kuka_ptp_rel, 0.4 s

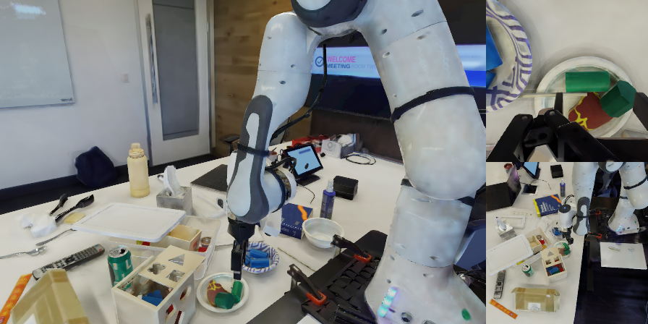R joints 10 29 6 -151 9 179 -32, 371 118 99, -5 4 -100, -62 78 6, 71. Camera -100 555 651, 69 -64 -34, -67 -74 3

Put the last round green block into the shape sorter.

PTP_REL {A1 -1.06, A2 1.82, A3 0.66, A4 0.58, A5 -0.06, A6 1.28, A7 -1.02}
GRIP(71.9)
